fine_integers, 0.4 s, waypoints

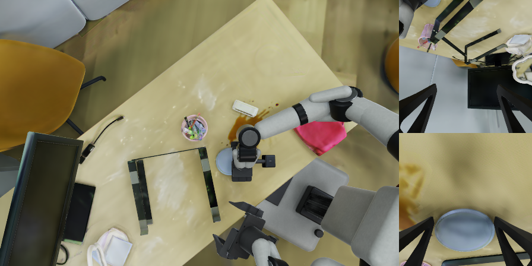R 366 14 17, 0 0 -100, -50 87 0, 89. L 364 179 352, 60 2 -80, -4 100 -1, 89. Camera 502 70 1200, 3 -6 -100, -88 -48 0
36623,1419,1708,-8063,30326,-49,8925,36437,17926,35204,-494,24950,63,8935

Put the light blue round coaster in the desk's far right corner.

36248,1221,1424,-8015,30371,-30,8925,36437,17926,35204,-494,24950,63,8919
